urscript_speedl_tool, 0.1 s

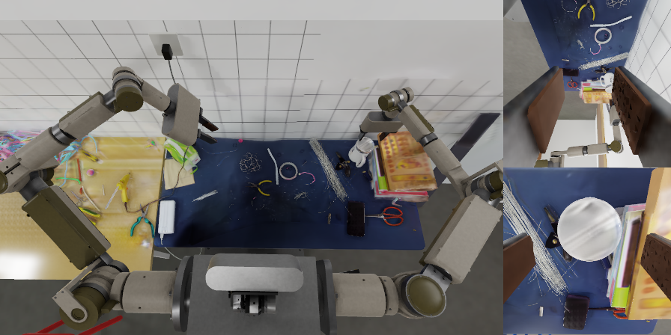R 510 1054 556, 0 100 0, 100 0 -1, 84. L -129 736 400, 53 85 -1, 2 0 100, 36. Camera 1260, -1 93 37, 100 1 0

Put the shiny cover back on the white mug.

halt
